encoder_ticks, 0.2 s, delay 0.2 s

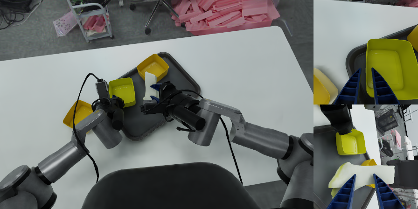R joints -39 -50 51 -116 -20 46 -112, 467 -42 179, 64 49 -59, 70 -4 72, 37. L joints -35 31 -49 -89 -2 63 17, 512 147 59, 71 6 -70, 15 -99 8, 22. Camera 120 -21 904, 38 -4 -93, -9 -100 0
1601,1478,2633,733,1819,2567,774,37,1647,2403,1490,1032,2026,2769,2239,22

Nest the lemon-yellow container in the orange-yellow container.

1601,1478,2633,733,1819,2567,774,31,1647,2395,1486,1057,2018,2749,2235,23
